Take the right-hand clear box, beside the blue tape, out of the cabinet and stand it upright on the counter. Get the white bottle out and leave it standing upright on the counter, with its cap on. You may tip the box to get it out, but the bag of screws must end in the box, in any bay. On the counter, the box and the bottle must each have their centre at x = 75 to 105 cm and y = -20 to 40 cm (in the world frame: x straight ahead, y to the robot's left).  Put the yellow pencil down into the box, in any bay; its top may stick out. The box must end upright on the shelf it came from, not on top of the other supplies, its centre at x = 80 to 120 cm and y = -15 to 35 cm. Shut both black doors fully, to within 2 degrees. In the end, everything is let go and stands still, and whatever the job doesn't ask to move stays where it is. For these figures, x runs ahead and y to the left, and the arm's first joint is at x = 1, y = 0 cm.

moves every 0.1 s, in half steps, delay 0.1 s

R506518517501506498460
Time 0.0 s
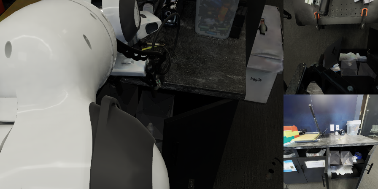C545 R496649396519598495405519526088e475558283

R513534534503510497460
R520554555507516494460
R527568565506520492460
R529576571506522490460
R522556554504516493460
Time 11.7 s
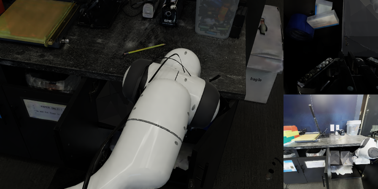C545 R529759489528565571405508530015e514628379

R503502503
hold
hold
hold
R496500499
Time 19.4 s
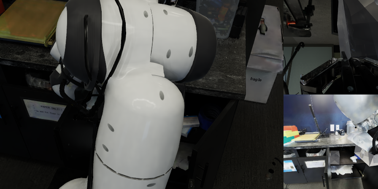C545 R509686417575565487517500599004e496565341

R506462509511498493496e467480467
R506464509511498493496e468482471
R504470507509498494496
R503480503505500495496
R501492502
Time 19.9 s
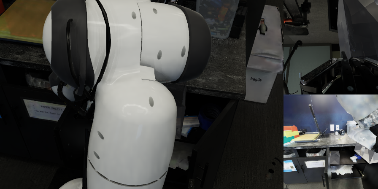C545 R510681418577563492515495599004e493563338

hold
R501508502
R501508502
R499508502
R497508503
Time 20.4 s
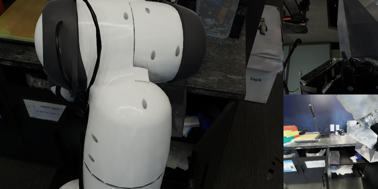C545 R511680418578562491515495599004e492563337

R497508503
R497506503
R497504503
R499502504
R499500504
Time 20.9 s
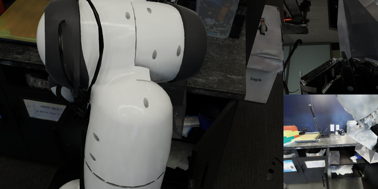C545 R510682418577563491515496599004e492563338

R499498504
R499498504
R501498502
hold
hold
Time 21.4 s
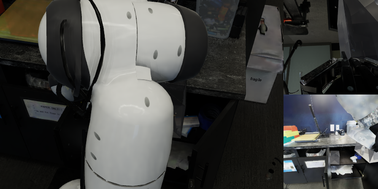C545 R510682418577563491516495599004e492563338

hold
R513468517500502500496
R525440533500506500496
R546412556500508500496
R561394569496512499496
R569406573494512500496
R568428569492510502496
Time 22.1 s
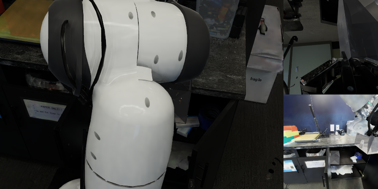C545 R517668429577562489521491597004e494564339

R563456568493510504496
R544482549493506504496
R547494554492504502496
R553500561492502500496
R562498573492502500496
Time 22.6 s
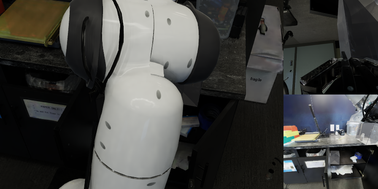C545 R526662439575564485527492596004e499568344

R551500559492502500496
R552504563492502500496
R555504566493502498496e516550560
R561504575493502498496e513558567
R549502560493502498496
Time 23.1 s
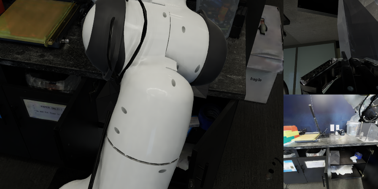C545 R535662450574564482530492595004e503575353

R549502562491502498496
R555504566491502498496
R563504576493504498496
R551506561493502498496
R552514563492504500496
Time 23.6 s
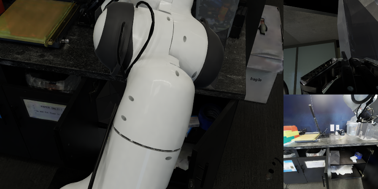C545 R545663462574564480533492594004e505585362

R552518563492502500496
R546514556491502498496
R537528548493500498496
R529538538493500498496
R519534526493498498496
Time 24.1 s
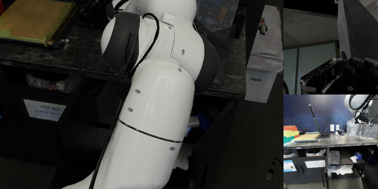C545 R551667470573565478535492593004e506594369

R515534519491498498496
R514530515491498496496
R514526513493498496496
R513524511493496496496
R512522507491496496496
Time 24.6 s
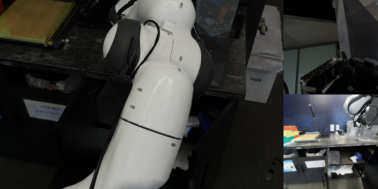C545 R551672473572565477536493593004e506599372

R512520505491496496496
R512516505491496496496
R511516503489496497496
R511516503487496497496
R511514501487496499496
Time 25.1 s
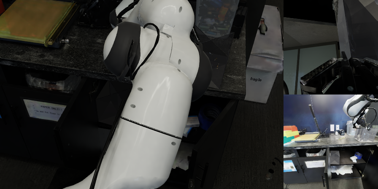C545 R552675473572565476536495593004e506602374

R513514501489496499496
R512514499489496499496
R512514499491496498496
R510514497491496498514
R510514497491496498512
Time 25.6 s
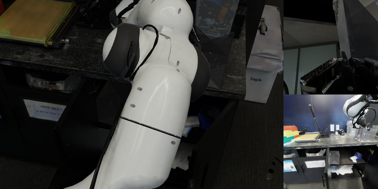C545 R552675474573564475535496593009e505603375

R508514498491496498511
R504512499494498500500
R499510498
R498504499
hold
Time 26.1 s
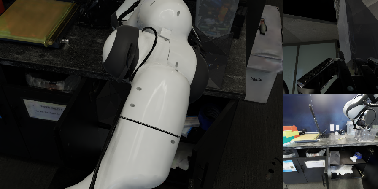C545 R553676473574563474534499594016e506604375

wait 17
R503502497503500512500
R509500496506500521500
R515498494512500536500
R525494493514498544500
R529490492517496549500
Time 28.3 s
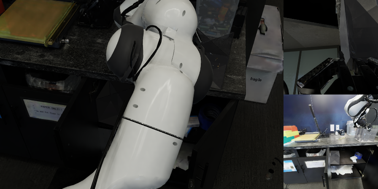C545 R553677473563573475536500593016e509602373

R529486490519494549500
R517488494518494547500
R505490497520494546500
R496492501520494544500
R490492503522494544500
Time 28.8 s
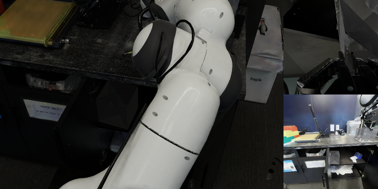C545 R557677472535592484537503593016e521598365

R493492504522494544500
R495492503522496546500
R497492503522496546500
R495496505522496546500e545492457
R494500508524496545500e546502461
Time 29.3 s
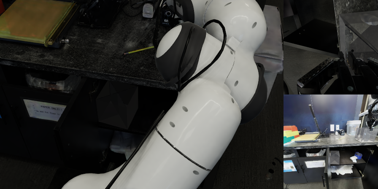C545 R555676472504600495535503593016e530596358

R494504510524498545500
R494504510522498546500
R495506512523500548500
R495506514525500547500
R496504518525500547500
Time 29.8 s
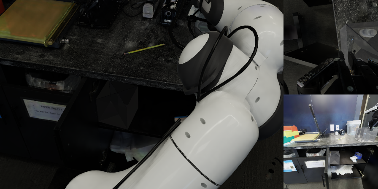C545 R552677471474596506534504594016e539600352

R498502517525500547500
R499502519525502547500
R501500520525502547500
R504500522525502549500
R505500519521502542500
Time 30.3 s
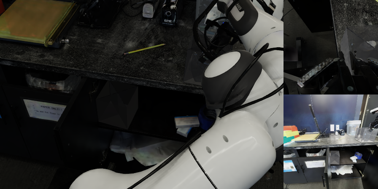C545 R550678472446582517533502594016e547608348

R506500517518502537500e521554501
R505500511510502524500
R506498509507500513500
R506498507
R507498504
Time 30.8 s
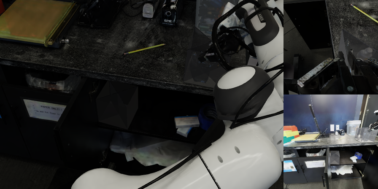C545 R550678474433571524534500594016e550614347

R507498504500500500484
R509500504500500500484
R509500504500500500488
R509502504
R507502502
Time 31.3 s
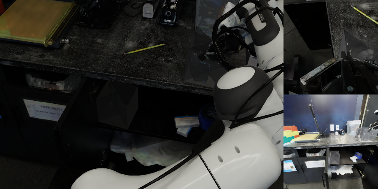C545 R550678474433570524533501594004e550615347

R507502502
R506502500
R504502499
R504502499
hold
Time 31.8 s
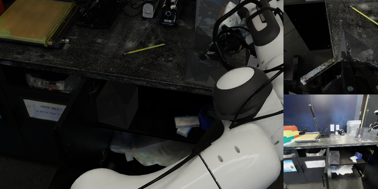C545 R550678474433570524534500594004e550615348

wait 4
R502488499502500493496
R500474500505498488496
R496460501505496480496
R491446504506494474496
R481442505501490463496
R473444507497488455496
R470454506493486450496
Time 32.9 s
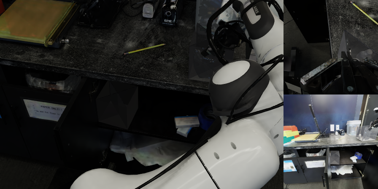C545 R551673475443579521528494596004e547609349

R472466503490488447496
R477478498488490445496
R482484494488490445496
R488492493490490445496
R489496490492490444496
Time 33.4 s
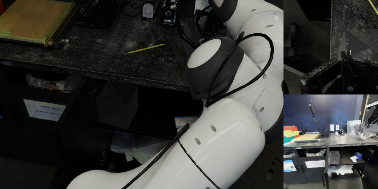C545 R546669477469594511515493599004e538600353

R491500490494492444496e441426497
R491502490496490443496e440426493
R495508489497490443496
R496510486499490442496
R496516485501490442496
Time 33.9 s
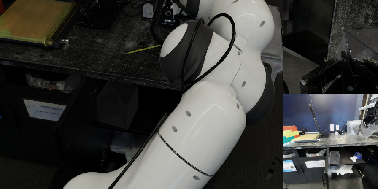C545 R545671478501600506504494600004e529592355

R498520484502488444496
R497528482504488443496
R497532482506488445496
R497536482508486444496
R497536482509486446496
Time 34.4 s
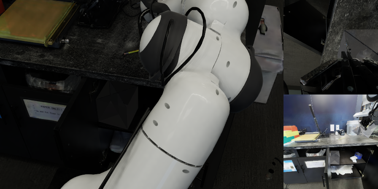C545 R546677478535594507493495600004e521587357

R497540482511486446496
R498544484511484447496
R498544484514484449496
R496542485513484455496
R492532486512486466496
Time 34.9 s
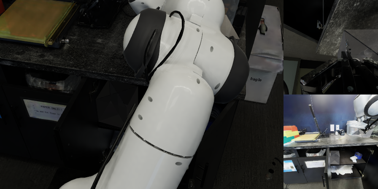C545 R549687478565574515482495598004e515587360

R490524486512486468496
R491518490513486470496e466486503
R491516490513488470496
R486512487509490481496
R486508487510492477496
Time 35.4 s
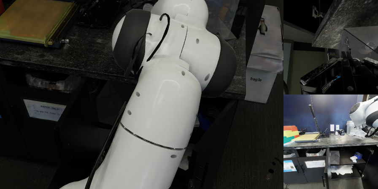C545 R550690479576561522476495597004e511588363

R491504488511494472496
R492504486512498466496
R490508486512500466496
R487510489510500468496
R487512491511498472496
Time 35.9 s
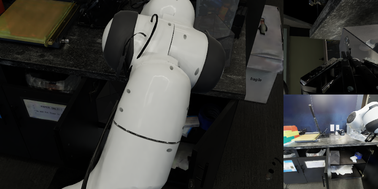C545 R552689479586543526474495596004e507589366

R492510492510498475496
R494510491510498477496
R492510492508498483496
R490512492506498492496
R488512493
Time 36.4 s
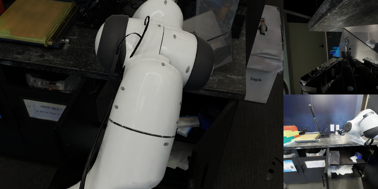C545 R552689478592530527474494596004e504592369

R488510495
R488510495
R486510495
R488510493
R490510492
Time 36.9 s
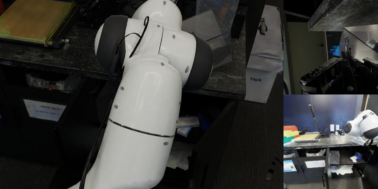C545 R552690479591529528473493596004e503593369

R492506492
R496502493
R497500495
R499498498
R499496498
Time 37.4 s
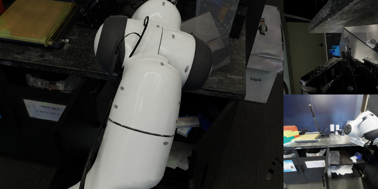C545 R551691478591529528473493596004e503593369

R499496498
hold
hold
R501496498
R503498497
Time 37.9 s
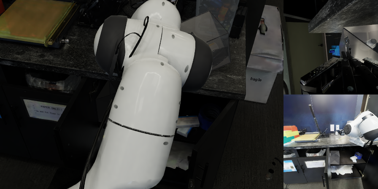C545 R551691478591529528472493596004e503593369

R501498498
hold
hold
hold
hold
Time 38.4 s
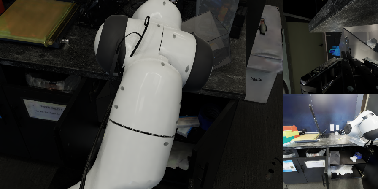C545 R551690477591529528473493596004e504593369

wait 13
R502498499501498496496
R506494498502496491496
R507492496503496487496
R510490491504496484496
R510488489506496484496
R510488489508494483496
R508486490508494481496
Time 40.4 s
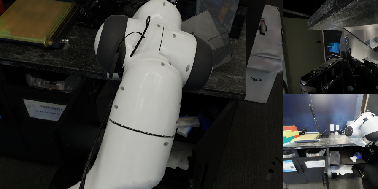C545 R552690477592524532469494595004e504592369

R506484490509496481496
R502484493509498485496
R499486496508498490496
R498488499506498492496
R499490498505500495496
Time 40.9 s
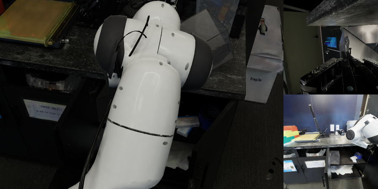C545 R553689476592517534466494594004e503592369

R501490496505500495496
R499494496
R499496496
hold
hold
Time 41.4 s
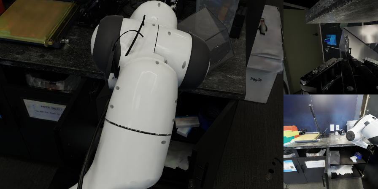C545 R553688476593515535466493594004e502592369

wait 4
R506504500495500512496
R511506501491498521496
R521508501487498537496
R528510497479498547496
R525502493477500554496
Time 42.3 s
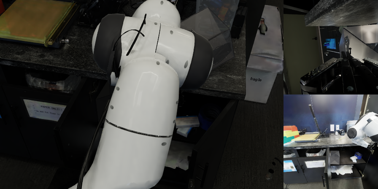C545 R555689476590526535466492594004e504589366

R517494494478502557496
R502480493482506556496
R491470498484510556496
R484464502486512555496
R482460509486512557496
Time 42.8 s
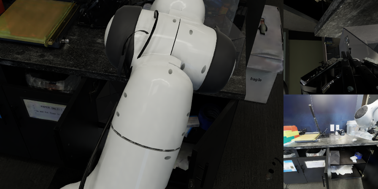C545 R558685472579556525475492597004e510582358

R485460512488512557496
R487458514488512559496
R490460517492512558496
R491462521497512559496
R495464522499512558496
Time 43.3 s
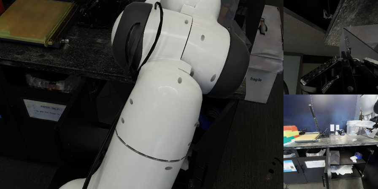C545 R556678470556582511491494599004e514579352

R497466521501514558496
R498466523503514559496
R496470526503516559496
R497470530505516561496
R498472532506516563496
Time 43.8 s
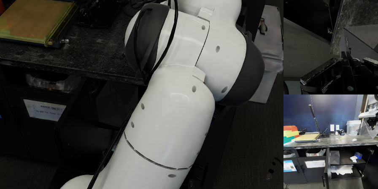C545 R556673468532595505504494600004e519579350

R500472533508516562496
R503472534510516563496
R507480533515514564496
R509488533519512563496e561552505
R512496532521512565496e564552498
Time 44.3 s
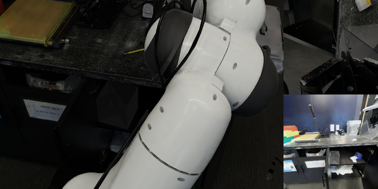C545 R555670468501600504518495598004e526584349

R514500529523512564496
R516498529524514562496
R516496531524514562496
R518492530526514559496
R518488530526514559496
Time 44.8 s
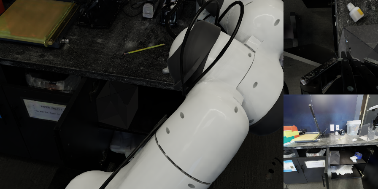C545 R556674467471595512530497595004e535590347

R516494531521510548496
R516498531516508539496
R515494533514506529496
R511492534514504521496
R511492532511502518496
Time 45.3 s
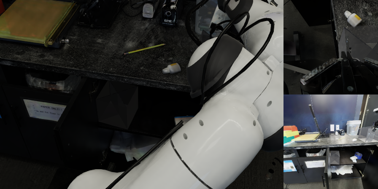C545 R557678468456588516535500594004e541596347

R511496528510502516496
R511498528510502514496
R513504526510502514496
R513508526510502514496
R513510526509502512496
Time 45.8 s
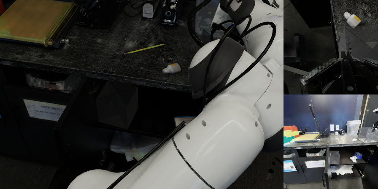C545 R557679468455588516535501594004e542598348

R510510524509502512496
R510508524509502512496
R512508524509502512496
R512508524509502512496
R512508524509502512514
R512508524509502512512
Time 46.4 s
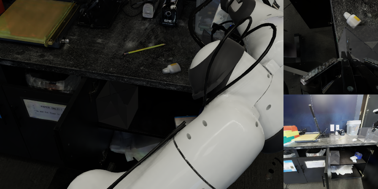C545 R557679469454587516535501594005e542600348

R512506522509502510511
R512502515508502506500
R511494510505502503500
R508488506
R505488503
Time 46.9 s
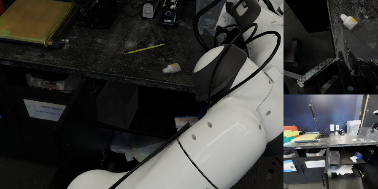C545 R558681471450584520536499593016e543603349

R500490500
R498494499
R497496497
R499498496
R498498494
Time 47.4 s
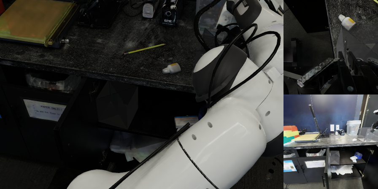C545 R558680472450584521536498593016e543603349

R500498494
R500498494
R500498494
R498500494
R498502494
R498502494
R498504494
R498504494
R500504494
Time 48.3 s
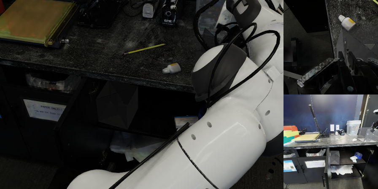C545 R558679472450584520536498593016e543603349

R503502495
R503502497
R503502497
hold
hold
